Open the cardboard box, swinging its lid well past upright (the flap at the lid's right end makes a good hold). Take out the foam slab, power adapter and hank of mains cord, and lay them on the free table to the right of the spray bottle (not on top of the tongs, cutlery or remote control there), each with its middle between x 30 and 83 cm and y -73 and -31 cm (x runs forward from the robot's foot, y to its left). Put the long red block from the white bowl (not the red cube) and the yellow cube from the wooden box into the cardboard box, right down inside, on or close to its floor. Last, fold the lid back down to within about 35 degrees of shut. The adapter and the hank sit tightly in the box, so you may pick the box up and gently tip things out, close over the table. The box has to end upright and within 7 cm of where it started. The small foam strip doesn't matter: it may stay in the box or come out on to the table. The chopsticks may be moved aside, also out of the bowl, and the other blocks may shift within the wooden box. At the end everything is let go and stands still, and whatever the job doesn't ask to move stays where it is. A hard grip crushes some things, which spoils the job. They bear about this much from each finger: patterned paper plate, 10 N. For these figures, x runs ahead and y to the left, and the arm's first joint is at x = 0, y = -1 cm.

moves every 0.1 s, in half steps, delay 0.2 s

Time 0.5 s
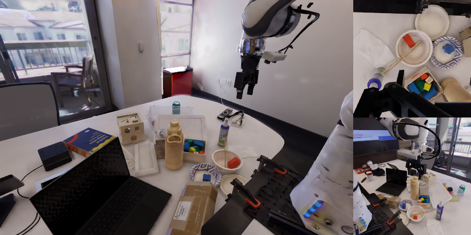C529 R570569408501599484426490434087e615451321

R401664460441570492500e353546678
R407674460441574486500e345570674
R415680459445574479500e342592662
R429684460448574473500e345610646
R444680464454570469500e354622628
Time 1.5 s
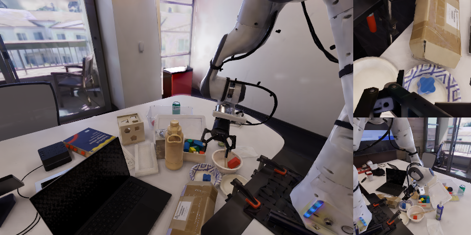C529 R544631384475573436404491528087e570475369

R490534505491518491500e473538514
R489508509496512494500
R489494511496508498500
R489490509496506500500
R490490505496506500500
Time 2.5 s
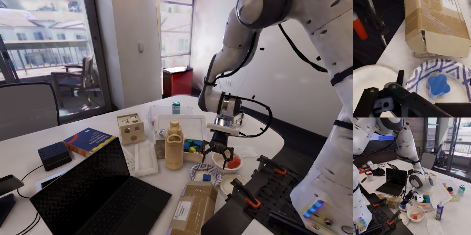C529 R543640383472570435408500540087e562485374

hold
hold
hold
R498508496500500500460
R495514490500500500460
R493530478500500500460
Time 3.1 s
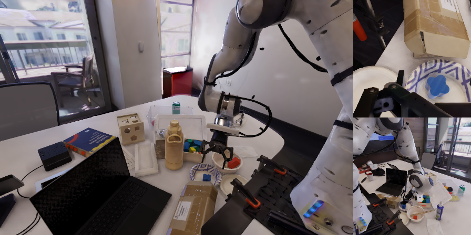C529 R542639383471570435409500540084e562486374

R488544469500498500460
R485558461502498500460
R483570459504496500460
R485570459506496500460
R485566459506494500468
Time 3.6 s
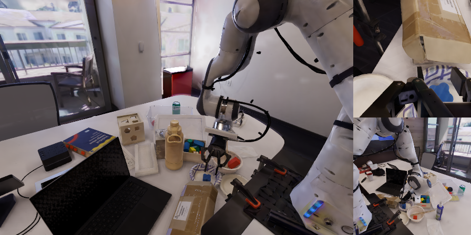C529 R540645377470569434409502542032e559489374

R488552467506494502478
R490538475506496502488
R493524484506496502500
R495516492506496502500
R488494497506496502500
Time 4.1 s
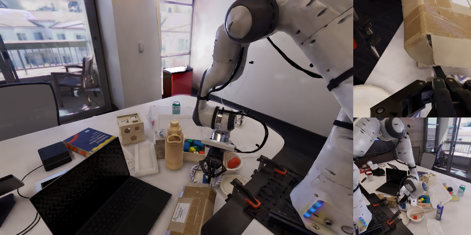C529 R537652371471569434409502542000e555494374

R478476497504498504500
R462456502504502504500
R448440505500508504500
R439428510496520504500
R437422510492530506500
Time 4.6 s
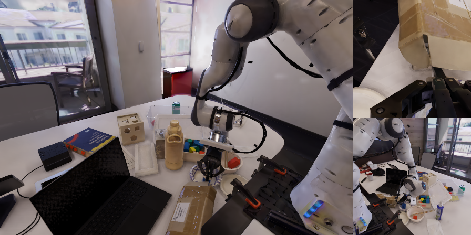C529 R533650372471570434409501542000e555492373

R433426510489536509500
R432434508487540511500
R431448510485542513500
R427458513485542513500
R427474515487542513500
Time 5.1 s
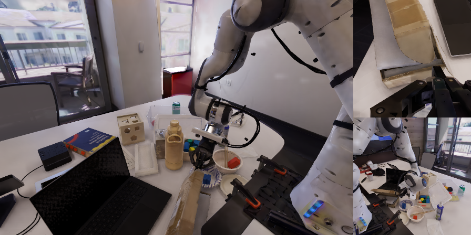C529 R519640376454564439420500560000e558488372

R425486517487540513500
R449492513491528509500
R472498508494516504500
R488500505496508502500
R494500502
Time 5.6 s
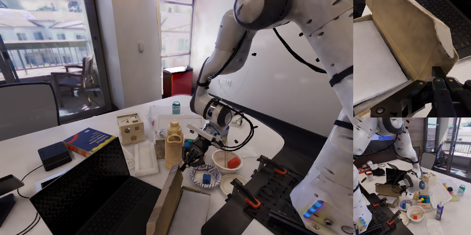C529 R508637378438557446434500576000e560488373

R496500502
R496500502
hold
hold
hold
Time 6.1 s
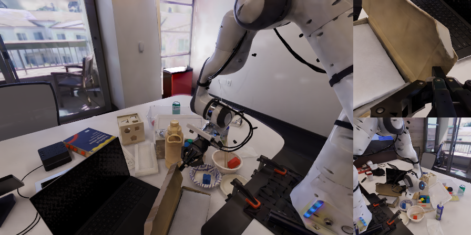C529 R507637378436556447437501577000e560488374

hold
hold
hold
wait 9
R532498492500502494500
R559492482499506490500
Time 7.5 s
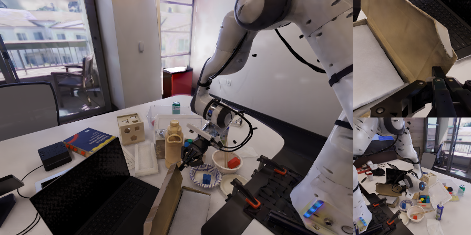C529 R507637378436555447437501578000e561488375

R603486455494524464530
R638474433488542441530
R635466413485560421540
R618460400482568411540
R576466397482570407540
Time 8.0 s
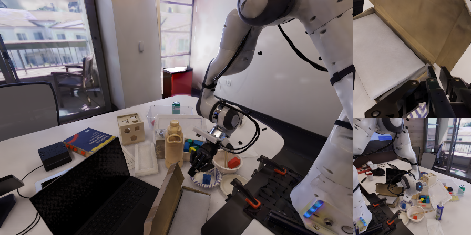C529 R523641373444569454453519586023e561483370

R542478401484570407533
R517494419487564417531
R508508433487560425521
R509524457490546441512
R513538479491536456500
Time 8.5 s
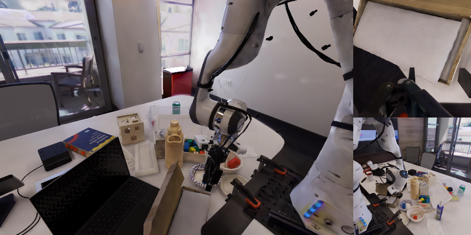C529 R532641358472588463505540592066e559473354

R514534497494522474500
R512528505497514486500
R510518507497506492500
R506508506
R504502506
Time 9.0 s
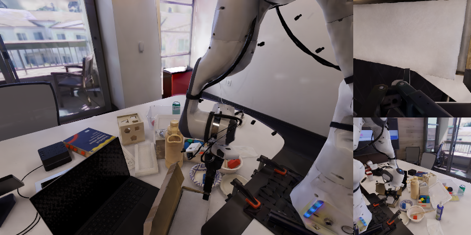C529 R532645353486592464530539587074e553476349

R504498506
R504498504
hold
hold
R500498496
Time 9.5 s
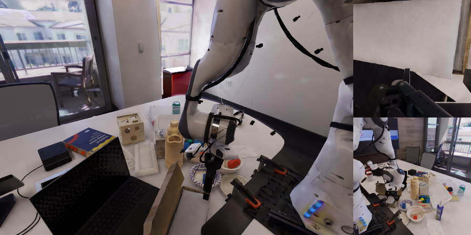C529 R533646354487592464532538587074e552477349

R500498496
R500498496
R500498496
R500498496
hold
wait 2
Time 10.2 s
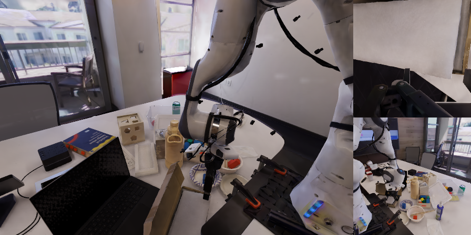C529 R533646354487592463532539587074e552477349

hold
R492504495500496500500
R481510489500492500500
R479518487500492500500
R481526487
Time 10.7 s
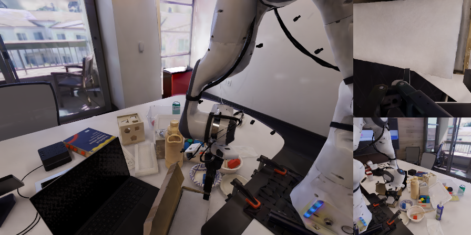C529 R533646354487592463531539587074e552477350

R487538489
R491544491
R492548495
R492550497
R490546499
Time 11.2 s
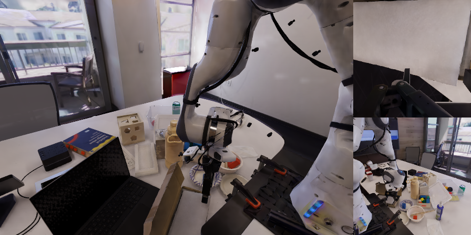C529 R532650352489591461529541587074e550480350

R490542499
R490532499498500506500
R500500500500500500500
hold
hold
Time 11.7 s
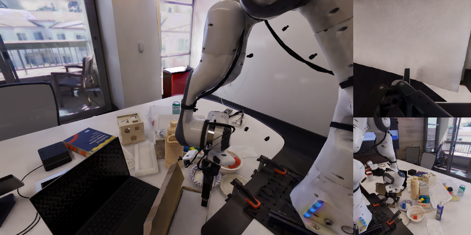C529 R531652351488591460529542586074e548483351

hold
R496500502
R490500505504500502500
R490504505
R490508505
R490514505
R490518505
R490518505
R490518505
R490518505
R490518505
R492518505
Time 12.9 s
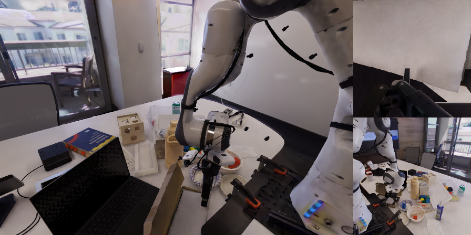C529 R531652351488591460529542586074e547483352

R498516506
R503512508
R503510510
R505508510
R505504510
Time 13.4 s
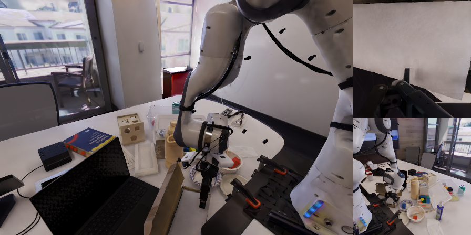C529 R530654351488591460528542586074e547484352

R505502508
R504500506
R504500504
hold
hold
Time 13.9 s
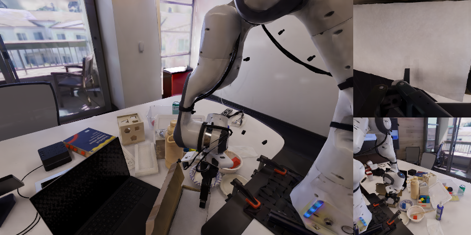C529 R530655352488591461528541587074e546485352

hold
R502504500
R502508500
R502510498494500502500
R502510498488500503500
R502506500474500508488
R502502500459500513488
R502500500449498515482
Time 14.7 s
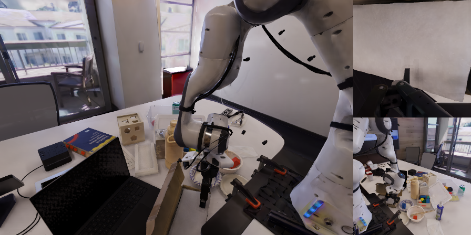C529 R530655352486590459528543586071e547486355

R502498496443500516492
R499502492447498513484
R499500484451498511491
R497504480458496509487
R496502474462494506494
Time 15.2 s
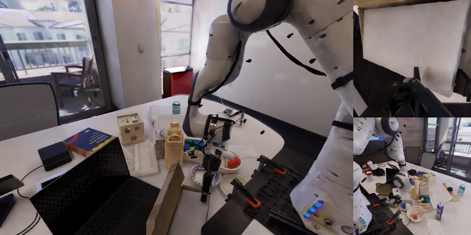C529 R531653354476573436523568569043e551491367

R496502474470492504460
R498496474476492502463
R501488478480492499466
R500478476478494499475
R502462476474494502477
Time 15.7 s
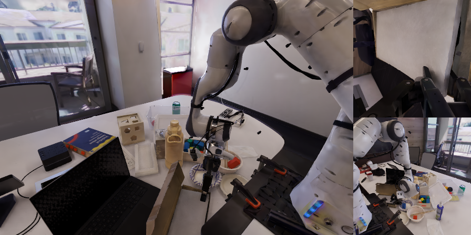C529 R530654354472562427519578559023e553497374

R502450476470494502478
R505456480476494500479
R505466482482494497481
R505476482486494495483
R505480482488494495483
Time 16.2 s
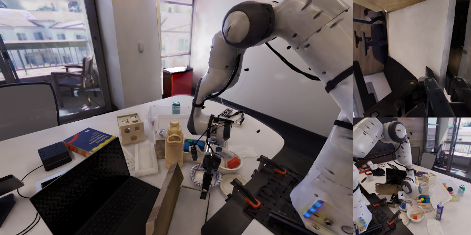C529 R529650353470554421515584552017e554499376

R505482482490494495484
R505482482490494495490
R505484484492494495490
R505490488496496496490
R503494492
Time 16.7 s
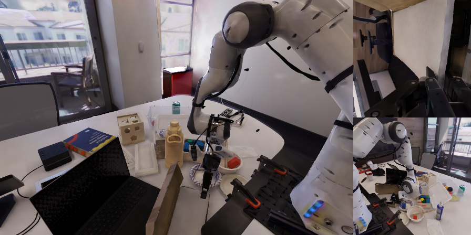C529 R529648352472550418515586548014e554499377

R504498494
R504498496
R504500496
R509478515498500500490
R514456535494502502490
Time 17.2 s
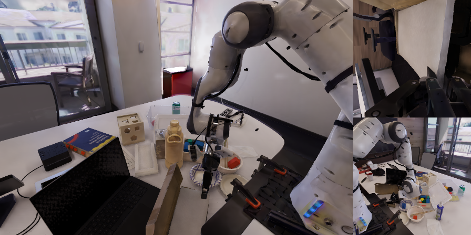C529 R530648351473550418516587547013e554498376

R522426561490504503490
R523406585488510505488
R527386605488514507489
R529372614489520509491
R536360620487524511493
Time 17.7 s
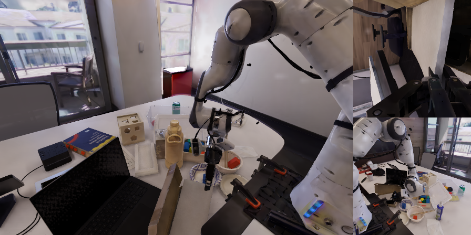C529 R534636357473543414515590540007e559494377

R537348616485526513493
R547348615485530513493
R555352615485534513493
R569362614487540513493
R582372615489544513493
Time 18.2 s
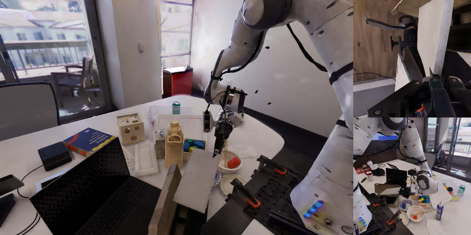C529 R542615376461535415516594531007e571485380

R590388623491552513493
R594398628493558512493
R589418643495570510493
R578432657497580510493
R563454664499588510493
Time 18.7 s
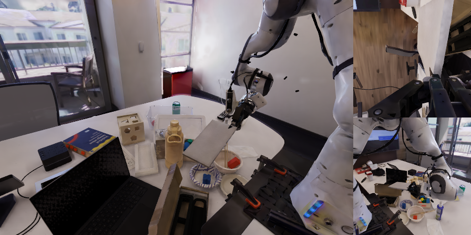C529 R562594400434527430520596518007e588479383

R553468665501590510493
R545482663503592508493
R542490660502592506493
R544502658504592504493
R550506655504592502493
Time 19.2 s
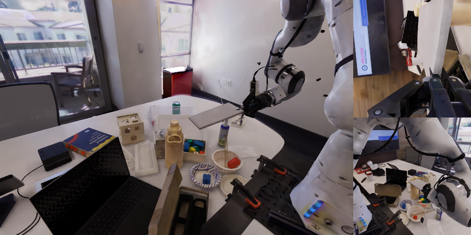C529 R573589426408524469524597506007e600478384

R554506655502592500493
R558504655502594500493
R558510653502594500493
R556518651502594500493
R543548644502590500493
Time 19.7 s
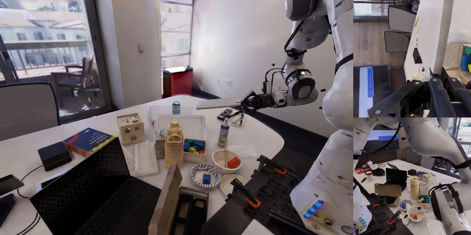C529 R582592457407525527524597493007e602478385

R531574638500584500493
R514614617500570500493
R500648600498556498493
R489672585500542496493
R485686579500532494493
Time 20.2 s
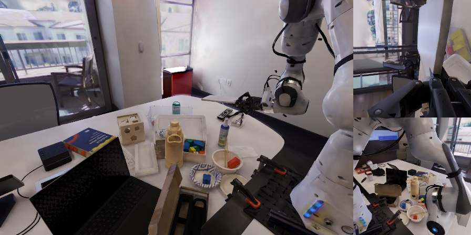C529 R584605480430524567516597482007e599485389

R485690573499526492493
R488688571499524492493
R498668562499520492493
R507650554497516492493
R519622547497512492493
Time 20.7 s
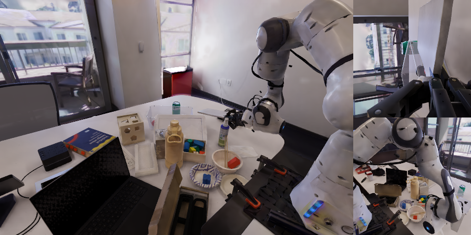C529 R575636489440527575515596478007e593506399

R525600543497512492493e533588522
R528566536500512494525e537558516
R530538532502512496525
R534522526502512496523
R529512520502510496514
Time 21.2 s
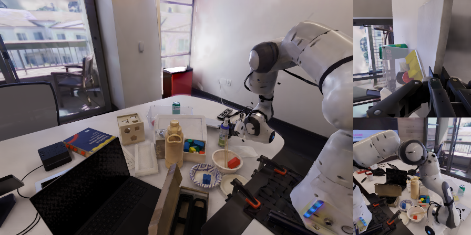C529 R574653492441530575517595475018e593521403

R527510516502510496500
R525510512502510496500
R523508511502508496500
R518506507502508498500
R510504505
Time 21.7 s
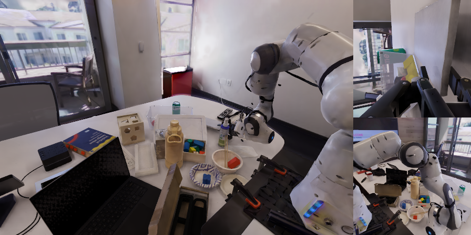C529 R576653494443531576518595475032e595522403

hold
hold
hold
hold
hold
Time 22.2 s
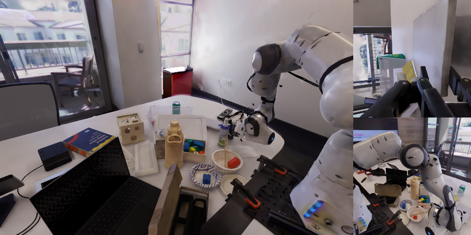C529 R578654495446531578518595475032e597523404

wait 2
R514498475
R531496452
R550472429496486496500
R561440412494474494500
R560384410489448487500
R557334412483430483500
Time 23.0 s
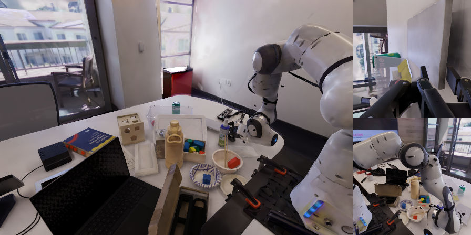C529 R583656489443534575523594474032e598519403

R544304409479422477500e513318445
R532292402478418471500e500314430
R508300381482420463500
R491316362487422459500
R472336345493424454500
